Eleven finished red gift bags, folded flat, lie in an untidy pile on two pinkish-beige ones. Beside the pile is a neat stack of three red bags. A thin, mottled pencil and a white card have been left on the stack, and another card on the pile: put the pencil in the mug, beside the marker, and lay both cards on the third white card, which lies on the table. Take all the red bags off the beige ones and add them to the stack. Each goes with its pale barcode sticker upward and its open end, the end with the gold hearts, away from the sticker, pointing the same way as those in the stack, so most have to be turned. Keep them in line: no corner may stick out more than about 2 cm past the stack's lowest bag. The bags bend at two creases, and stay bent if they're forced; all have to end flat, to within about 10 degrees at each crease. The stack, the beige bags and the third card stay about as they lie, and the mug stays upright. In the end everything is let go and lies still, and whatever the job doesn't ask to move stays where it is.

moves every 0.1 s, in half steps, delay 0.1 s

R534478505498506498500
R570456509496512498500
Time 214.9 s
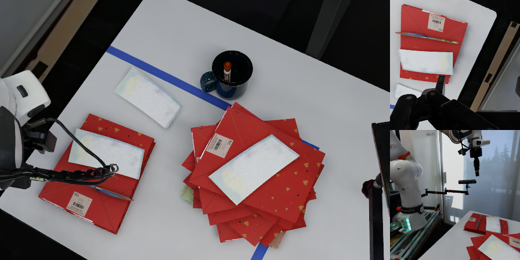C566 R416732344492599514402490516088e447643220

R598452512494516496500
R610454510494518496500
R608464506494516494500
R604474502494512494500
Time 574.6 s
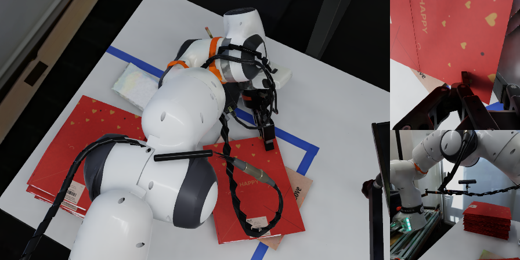C566 R543808375524578442486562577035e480702317

R498476498
R496446508
R496402500
R498368492496498498469
R501346474496498498474
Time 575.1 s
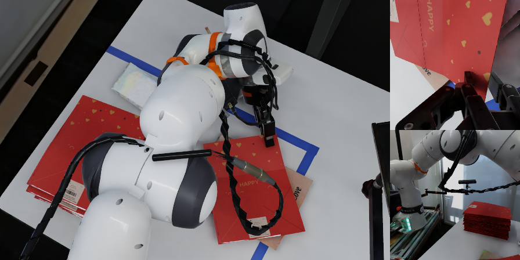C566 R543802375524578442487562578024e480699316

R503336456496496500479
R505338432494496502484
R506342414494494502490
R508354396494494502491
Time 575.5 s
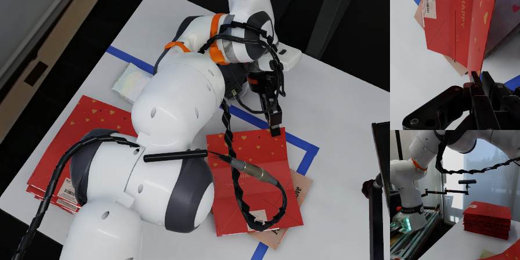C566 R545782372524578442489561578010e478685311

R508364382494494502491
R502362408496494502491
R499358438496492504491
R495392466498492504491
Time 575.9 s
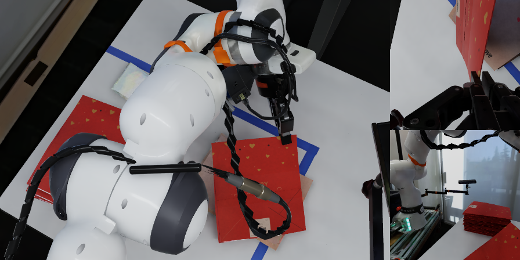C566 R547763359524577441489562578010e475670301

R496426482496492502491
R498460488494494502491
R498480492494494502491
R500484494494494500491
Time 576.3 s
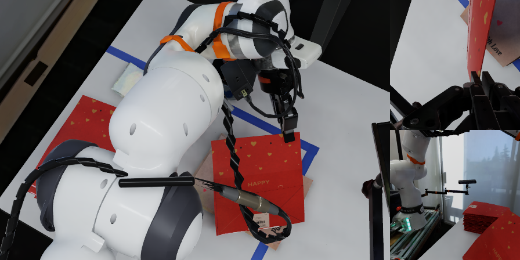C566 R546754356523578442488561578010e474664296

R502480498494494500491
R502480500496494500491
R500482500
R502484502
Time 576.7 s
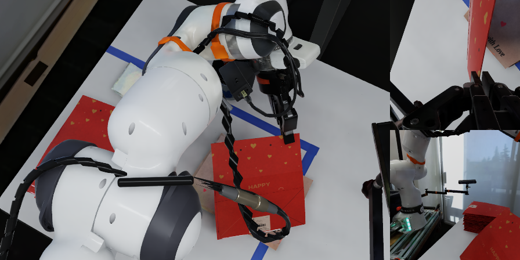C566 R546753355525577441486563577010e473664296

R502490502
R504496502
hold
hold
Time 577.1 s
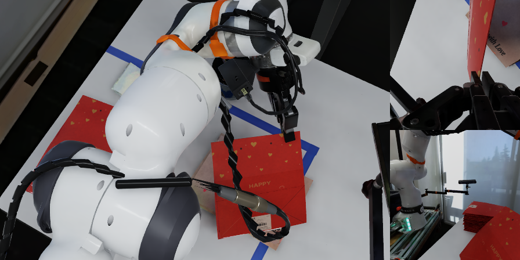C566 R546751356525577442485563577010e473663296

R502504502
R502504502
hold
hold
hold
hold
R502504502
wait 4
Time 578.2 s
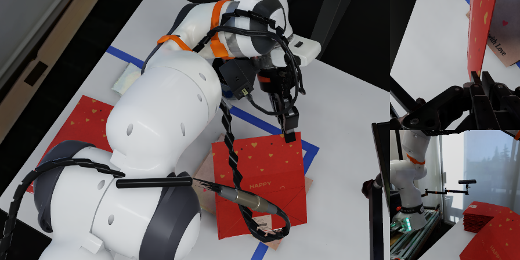C566 R546752355525577441486563576010e473663296

hold
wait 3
R486456500500508500491
R474412503498514500491
R442386505500520498491
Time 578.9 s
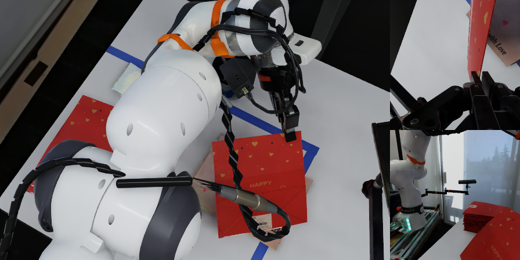C566 R546750355525576440487564576010e473663296

R412380510502524498491
R394404510502524498491
R390428508502522500491
R394448506502522500491
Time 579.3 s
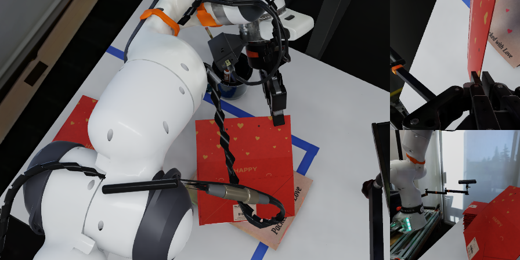C566 R536733357521575437494565576010e470662296

R424470500502518500491
R424476500504518500491
R418478500504518500491
R402474500504520500491
